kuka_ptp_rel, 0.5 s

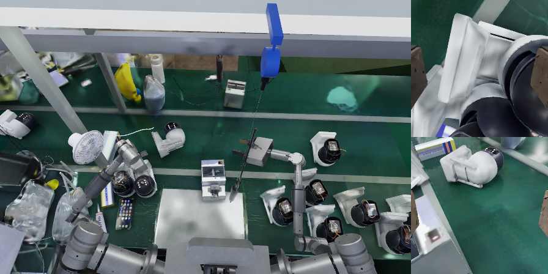R joints 123 -107 -64 -81 58 77 -58, 581 -114 260, 41 83 -38, 87 -48 -12, 78. L joints 57 81 -78 -106 -34 108 11, 491 383 218, 25 -3 -97, -79 -59 -18, 64. Camera -103 36 1376, 55 2 -83, 4 -100 1

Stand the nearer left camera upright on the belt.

L: PTP_REL {A1 -4.11, A2 -2.74, A3 1.49, A4 5.61, A5 -4.83, A6 -0.72, A7 11.46}
L: GRIP(63.9)
